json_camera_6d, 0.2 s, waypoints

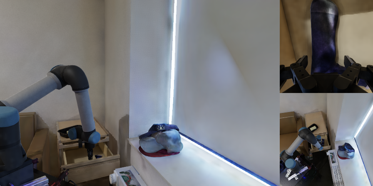R -362 497 1327, -2 99 13, -33 -13 94, 78. Camera 548, 2 -99 -13
{"arm": {"position": [-0.362, 0.497, 1.327], "rotation": [-0.945, 0.024, -0.325, -0.325, -0.129, 0.937], "gripper": 0.078}}

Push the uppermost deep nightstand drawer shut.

{"arm": {"position": [-0.356, 0.442, 1.311], "rotation": [-0.949, 0.022, -0.314, -0.313, -0.171, 0.934], "gripper": 0.078}}
